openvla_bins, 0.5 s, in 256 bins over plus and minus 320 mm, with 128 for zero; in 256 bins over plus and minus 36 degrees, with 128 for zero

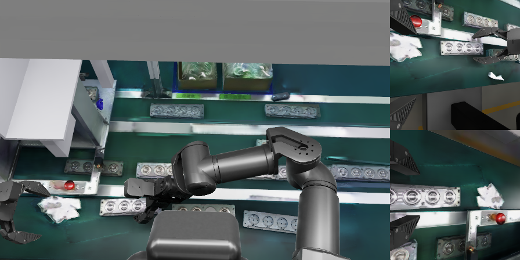R -189 244 1112, -55 39 74, -4 -89 45, 77. L -423 250 980, 50 40 76, -4 89 -45, 108. Camera 1155, -1 -45 -90

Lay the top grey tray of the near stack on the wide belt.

121 131 138 128 128 128 184 128 128 128 128 128 128 255
